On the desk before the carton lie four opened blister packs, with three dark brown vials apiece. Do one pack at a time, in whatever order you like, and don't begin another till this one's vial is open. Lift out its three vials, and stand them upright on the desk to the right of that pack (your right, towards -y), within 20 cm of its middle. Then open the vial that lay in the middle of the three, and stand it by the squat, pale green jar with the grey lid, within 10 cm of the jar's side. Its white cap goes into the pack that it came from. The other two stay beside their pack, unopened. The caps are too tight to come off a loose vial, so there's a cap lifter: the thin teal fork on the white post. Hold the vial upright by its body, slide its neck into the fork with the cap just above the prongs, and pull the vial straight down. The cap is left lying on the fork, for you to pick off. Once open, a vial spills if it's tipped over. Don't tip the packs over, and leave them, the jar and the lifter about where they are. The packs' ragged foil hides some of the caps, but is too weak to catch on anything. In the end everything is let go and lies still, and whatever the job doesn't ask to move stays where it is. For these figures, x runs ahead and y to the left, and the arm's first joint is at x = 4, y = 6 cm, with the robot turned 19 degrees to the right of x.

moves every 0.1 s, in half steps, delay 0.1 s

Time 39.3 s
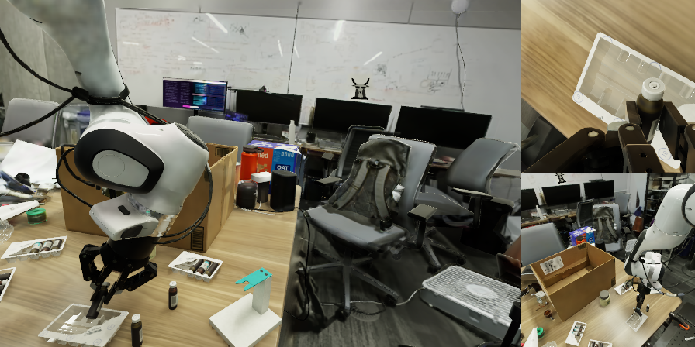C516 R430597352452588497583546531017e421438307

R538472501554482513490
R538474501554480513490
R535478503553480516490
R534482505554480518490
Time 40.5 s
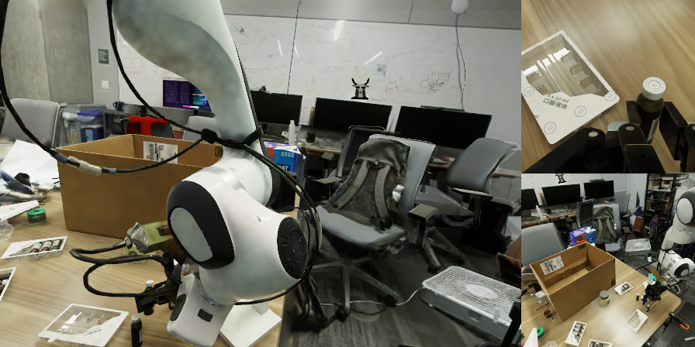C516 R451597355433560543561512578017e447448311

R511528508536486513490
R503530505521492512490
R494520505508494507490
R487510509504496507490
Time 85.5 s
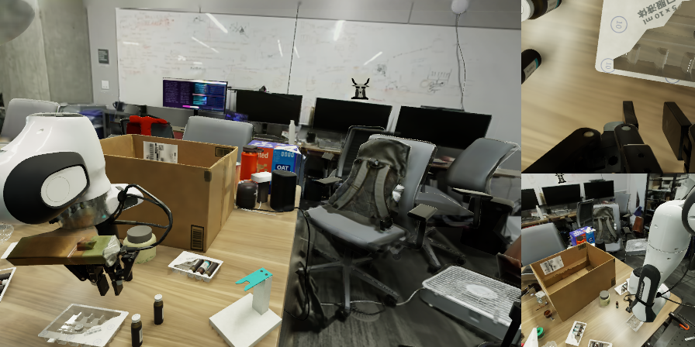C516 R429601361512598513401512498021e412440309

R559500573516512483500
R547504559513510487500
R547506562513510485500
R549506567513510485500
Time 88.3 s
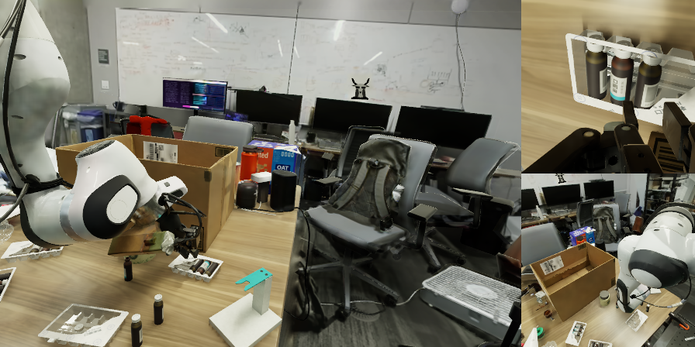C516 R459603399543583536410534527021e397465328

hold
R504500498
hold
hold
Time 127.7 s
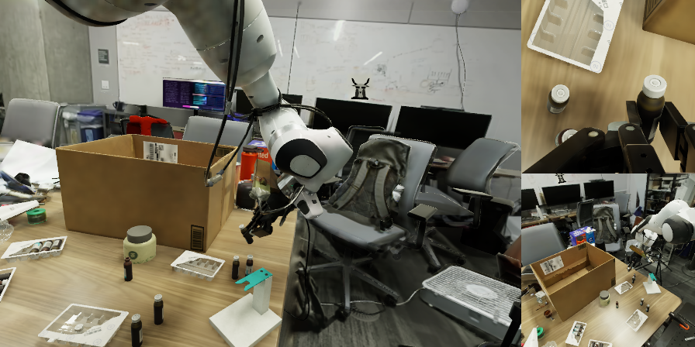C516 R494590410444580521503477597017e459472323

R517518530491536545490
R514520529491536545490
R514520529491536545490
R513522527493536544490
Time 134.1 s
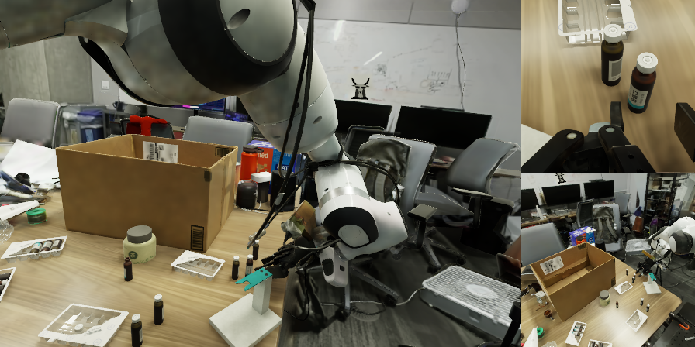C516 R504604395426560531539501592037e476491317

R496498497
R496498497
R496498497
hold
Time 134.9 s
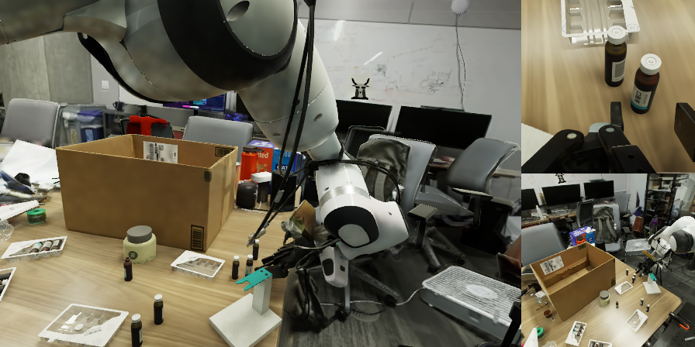C516 R504604394426560531539501592037e476490317

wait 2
R489510510
R480516514
R475522517
R479520515
R481522512
R486520512
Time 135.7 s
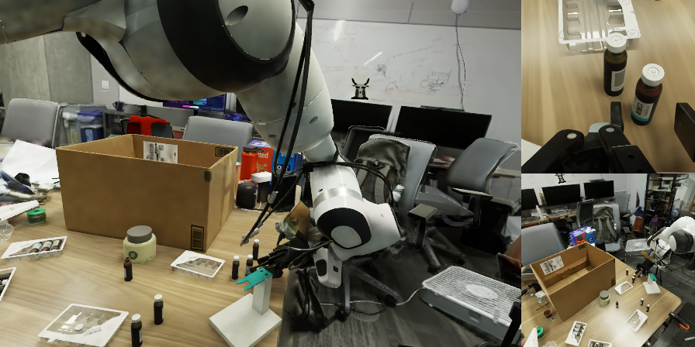C516 R501605396426560531539501592037e475490317

R486522512
R487522513
R487522513
R487524513
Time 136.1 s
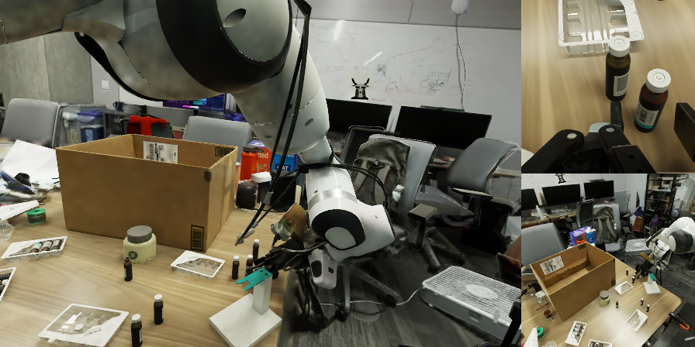C516 R499607396426560531539501592037e475490318

R488522513
R495518512
R496516511
R501514511
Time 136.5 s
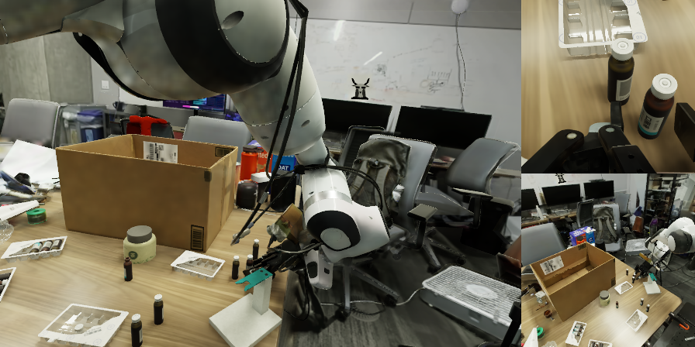C516 R497608397426560530539501592037e474490318

R501514511
R501512511
R501512511
R502510508
R503506505
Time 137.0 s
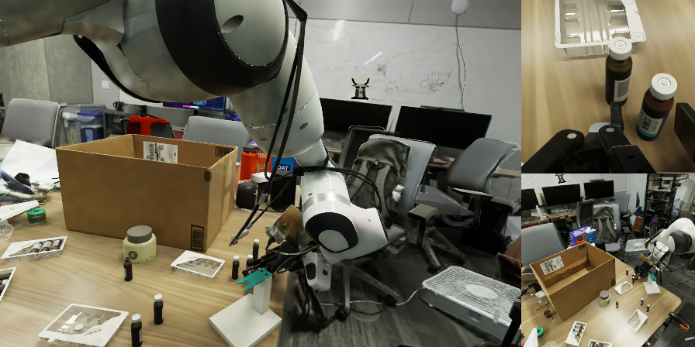C516 R496609397426560531539501592037e474490319

R506502504
R505500502
R504498500
hold
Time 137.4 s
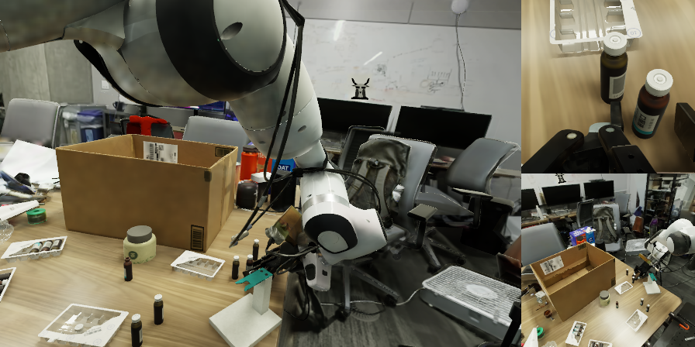C516 R497610398427560531540500592037e474491319

hold
hold
hold
hold
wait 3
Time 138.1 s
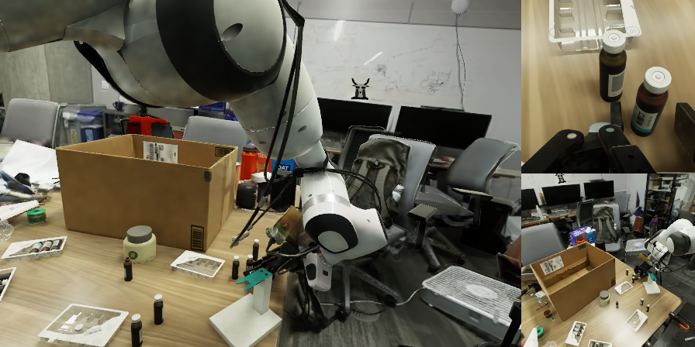C516 R497610398427560531540500592037e474492319

hold
hold
hold
R500500500500500500462
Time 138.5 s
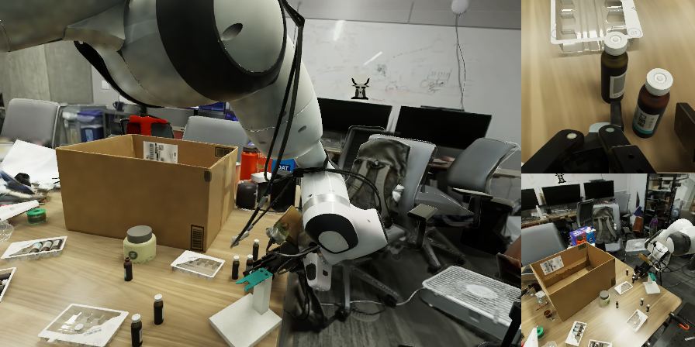C516 R497610398426560531539500592037e474492319

R500500500500500500462
R500500500500500500465
R500500500500500500474
R500476500500500500482
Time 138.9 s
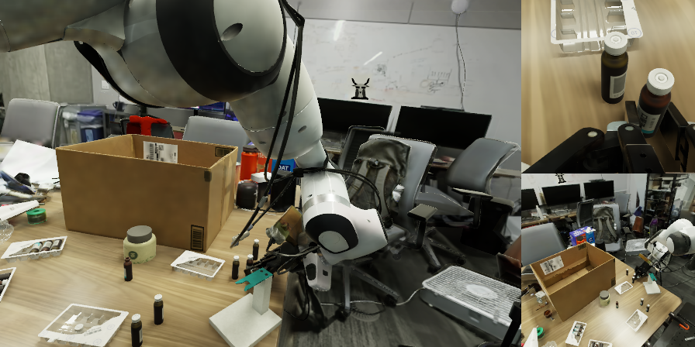C516 R497610398426560531539500592017e474491319

R500454500500500500482
R500416496500506500482
R497386490497514499490
R491358473497526499490
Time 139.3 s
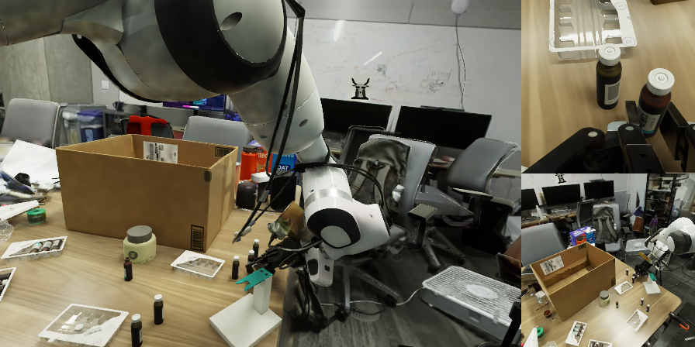C516 R498605399426560532540499592017e473488318

R482342460496536502490
R473340442496544500490
R467344429496548500490
R458358411495554498490
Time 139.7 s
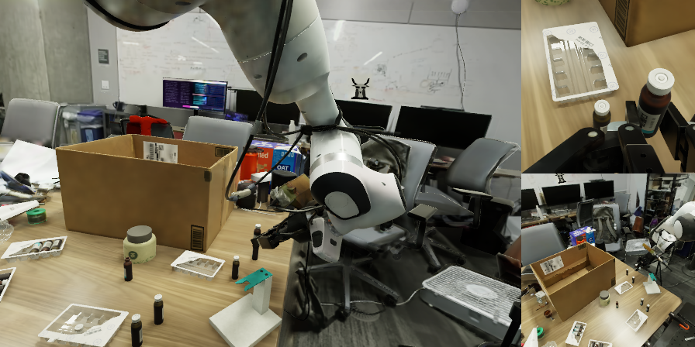C516 R500584397431559543553499585017e469469313

R453372401495556498490
R448398392495558498490
R444420389495556498490
R448448410494542501490
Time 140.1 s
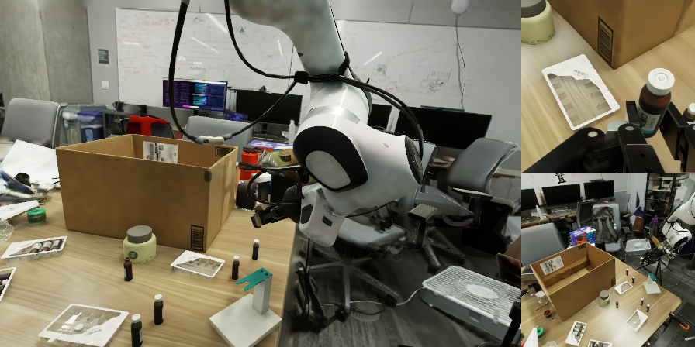C516 R499567387445558560573499568017e459447301

R449470407494542501490
R453486407495546498490
R458512403495552498490
R455526397495552498490
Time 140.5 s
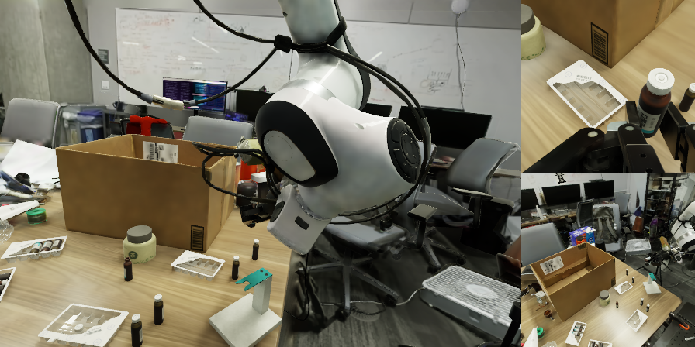C516 R496562376460558570587501549017e450436291

R460524415496536496490
R463538422496532496490
R470550430496532496490
R472558436496532496490
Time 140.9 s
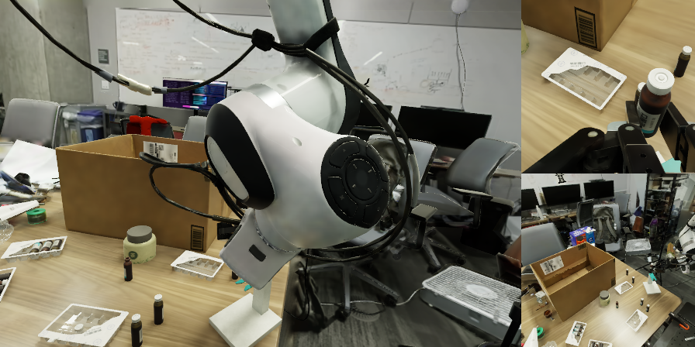C516 R492567365475558578596503529017e446432285

R473574437495530494490
R476584443493528495490
R478596446493528495490
R479578459491518496490
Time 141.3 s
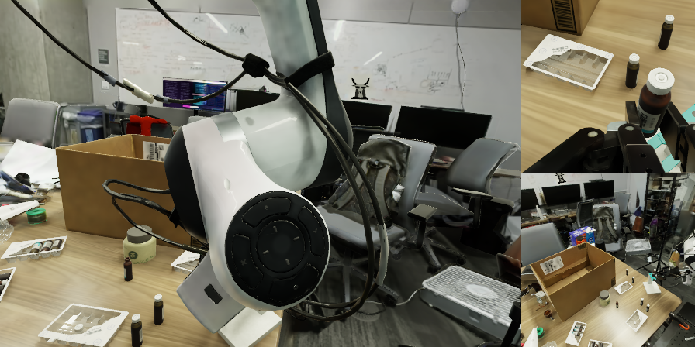C516 R491576358490557581599502511017e447433286

R479578466492514497490
R480572474495512498490
R480570479496512497490
R479568479495510498490
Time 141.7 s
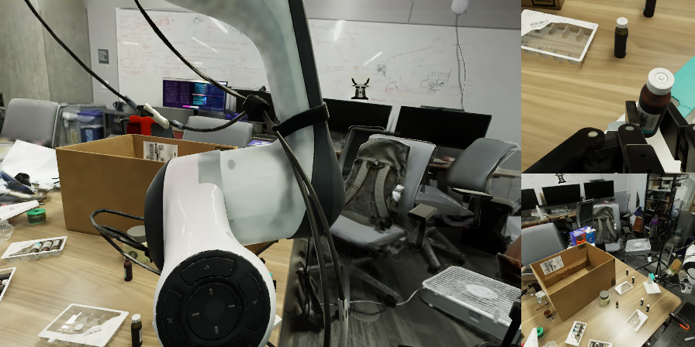C516 R491586354500559581600501499017e451437292

R475560481496508500490
R476546487
R485532496
R491522504
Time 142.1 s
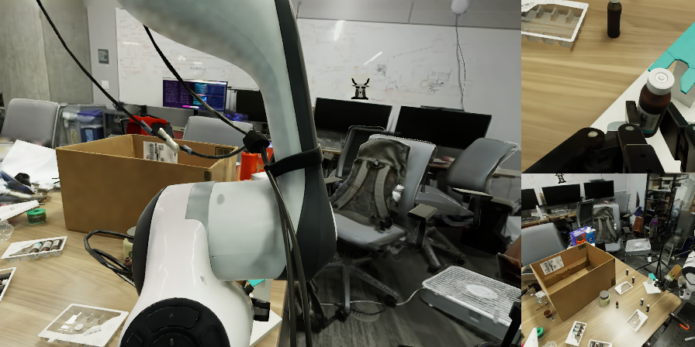C516 R490593352504559581600501493017e454441296

R496516509
R495514512
R494516510
R491516509
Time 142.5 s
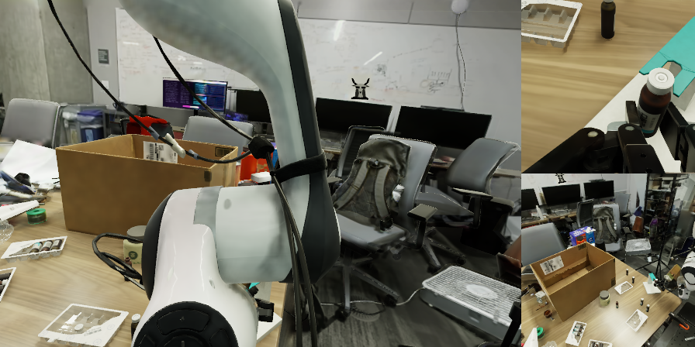C516 R493594354505558581600500494017e455443298

R489516505494498501490
R485516501494498501490
R484514499494498501490e505502497
R483512497494498501490
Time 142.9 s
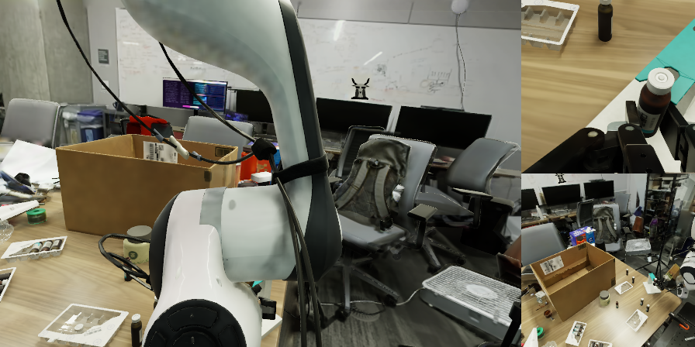C516 R494595355505558581600500494017e456444299

R484512495494498501490
R486512489494498501490
R490510489
R493506490
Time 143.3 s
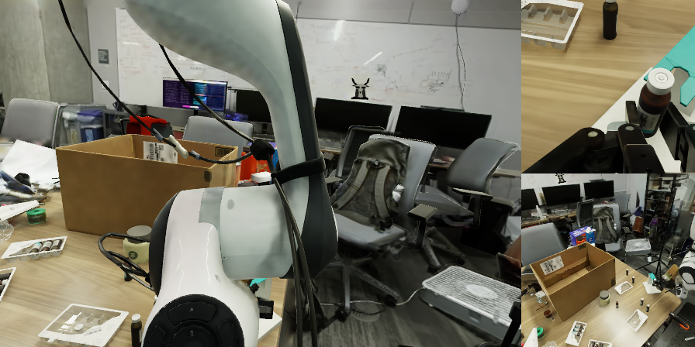C516 R492595356504559580600501494017e456444299

R495502494
R496500496
R496498497
R496498497
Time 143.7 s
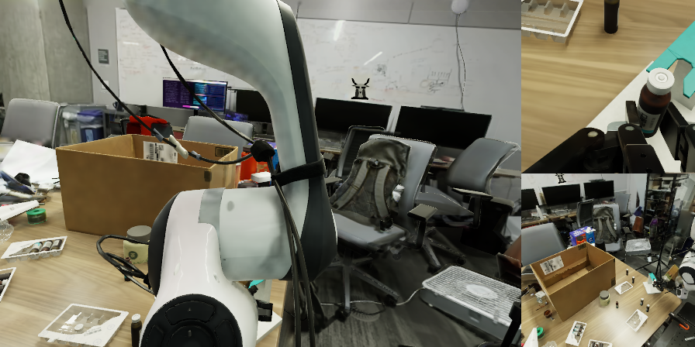C516 R492596355504560580600500495017e457444298

R496498497
R497498499
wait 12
R504498504
R511500508
R514502511
R514504511
R517506512
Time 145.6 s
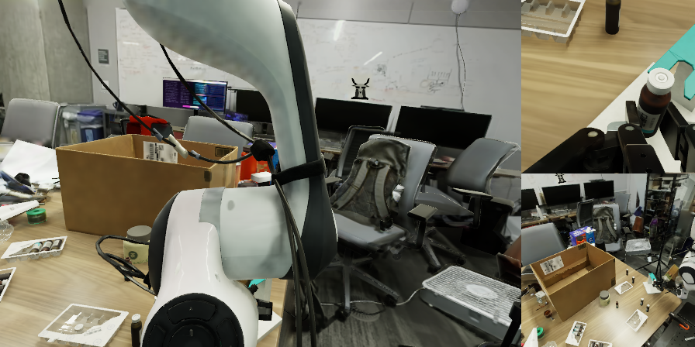C516 R492596355504560580600500495017e457444298

R518510513
R517510512
R514512511
R513514509
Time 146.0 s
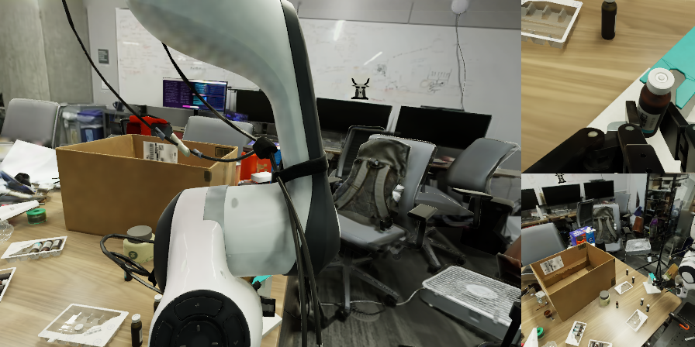C516 R493595356504559580600499496017e457444298

R511514508
R511514508
R511514508
R511514508
R510514506
R507514505
R505512502
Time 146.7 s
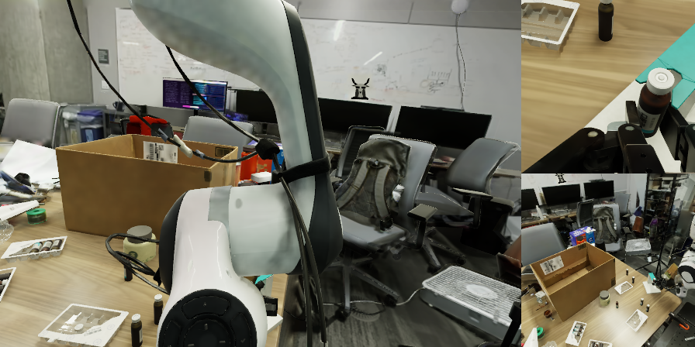C516 R494596357504559580600500496017e457445299

R502508499
R497502499
R496498497
R496496497
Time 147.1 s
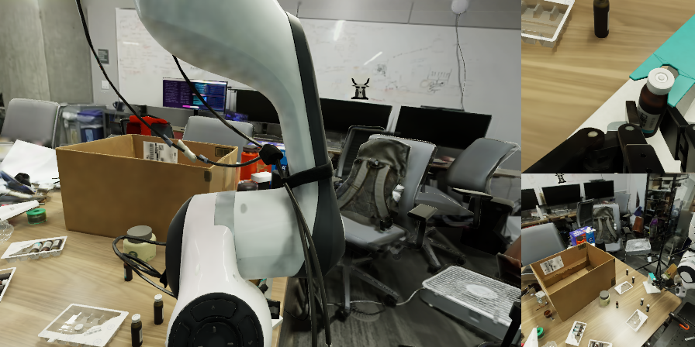C516 R495598358504560580600501495017e458446300

R496496497
R495496498
R495496498
R495496498
R495496498
R495496498
R495496498
R496496500
R497496499
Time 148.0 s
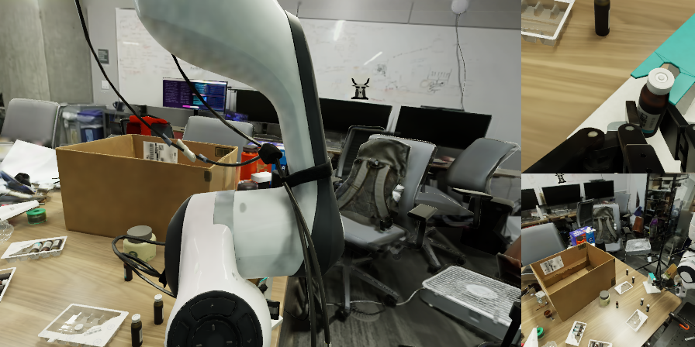C516 R495598357503560580600501495017e458446300

R500496500
R501496502
R504496503
R503498501
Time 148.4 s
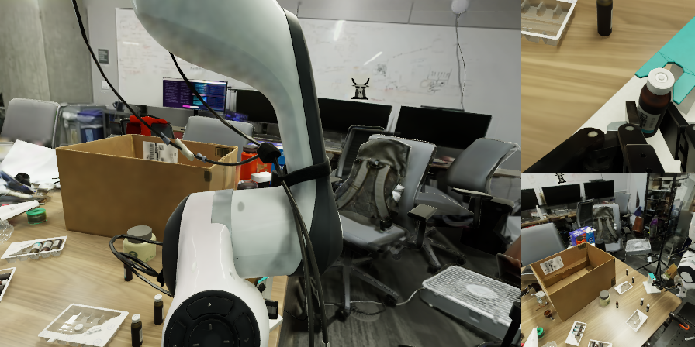C516 R494597357503560580600501495017e458445300

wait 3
R504502503
R505502506
R506502508
R510502511
R511504513
R513504513
R511506513
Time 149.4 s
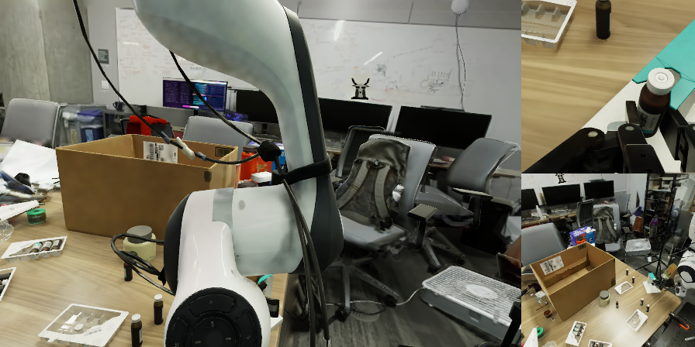C516 R495597358504560580600500495017e458445300

R510506511
R510506511
R510506511
R509506509
R507506510
R507506510
R507506510
R505506506
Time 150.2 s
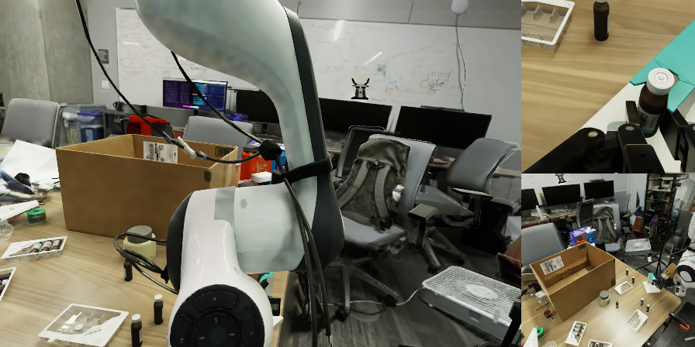C516 R496597358504560580600500495017e458446300

R504504503
R502504499
R497504495
R495504494
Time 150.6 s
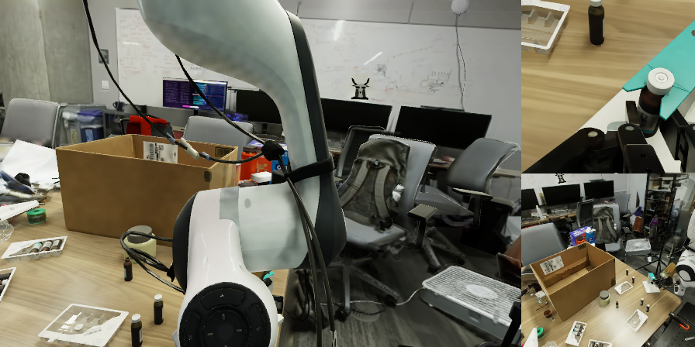C516 R497597360504560580600500495017e458446301

R495504494
R496502496
R498500496
hold
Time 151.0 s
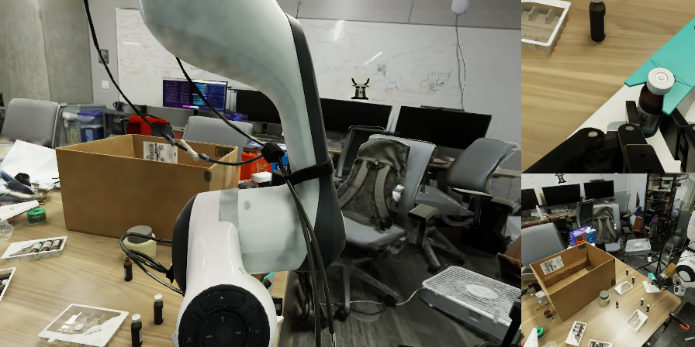C516 R496598359504560580600501495017e458447301

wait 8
R500498500
R502498504
R503498505
R505498506
R505498506
R506498508
R506498508
R506500508
R508504512
R512508514
R512514514
R511520513
R510526511
R510530511
R510536511
R510542511
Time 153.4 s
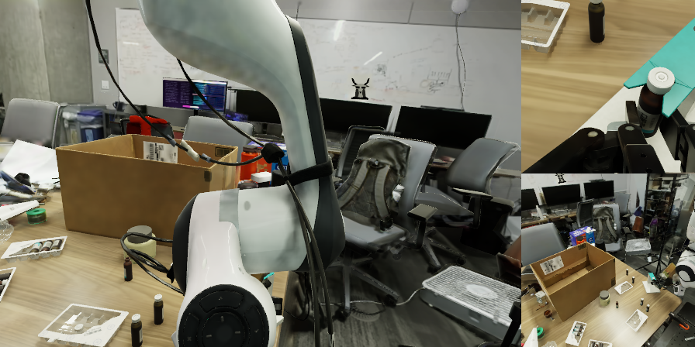C516 R497598360504560580600501495017e459447301

R510542511
R510538511
R511526513
R511512513
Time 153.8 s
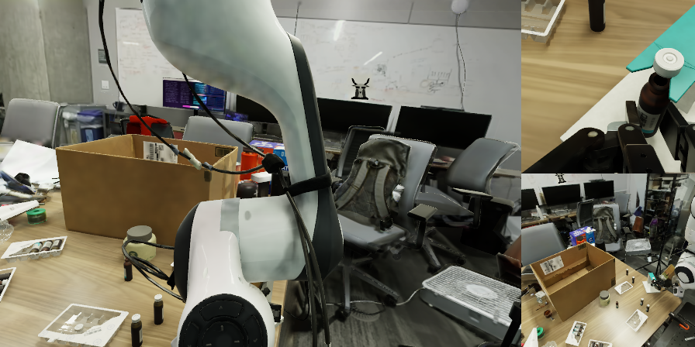C516 R496602360503561579600501494017e460449303

R510506511
R507502505
R504498503
hold
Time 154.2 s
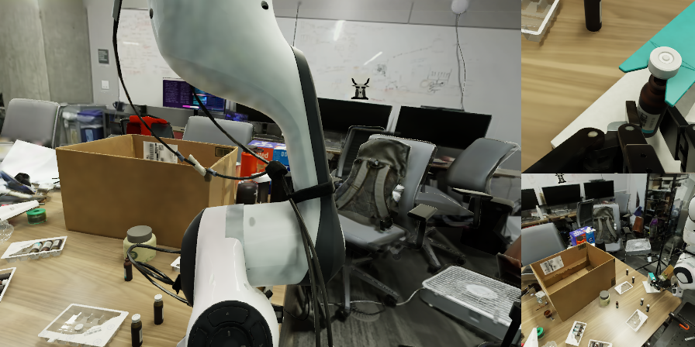C516 R498603361503560580600501495017e461451305

R501496497
R501496497
R499496498
R499496498
R497496499
R497498499
R497498499
R497498499
R497498499
R497498499
R497498499
R497498499
R497496499
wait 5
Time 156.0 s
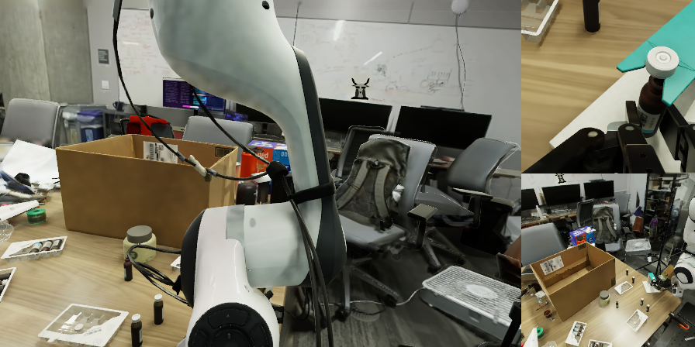C516 R498603361504560580600501495017e461451304

hold
hold
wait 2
R483502484
R466502468
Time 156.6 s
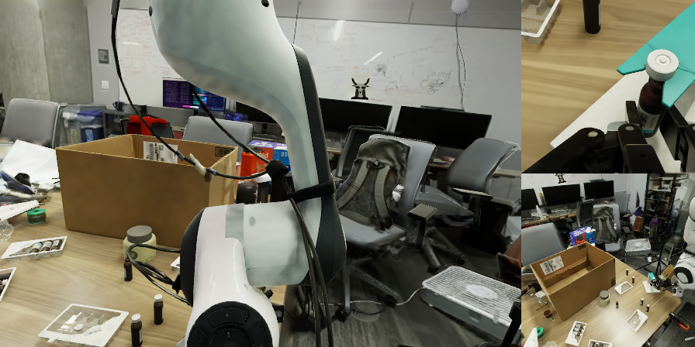C516 R498603361504560580600500495017e461451304

R452492462500496500490
R447478462500492500490
R443450488502478499490
R437426516502462499490
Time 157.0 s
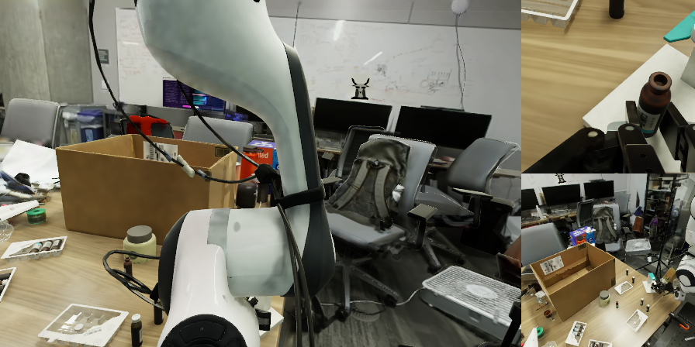C516 R491603356501561579600501498017e460449303

R429422538502456499490
R423428547501456502490
R424446545496462504490
R419466543493464504490
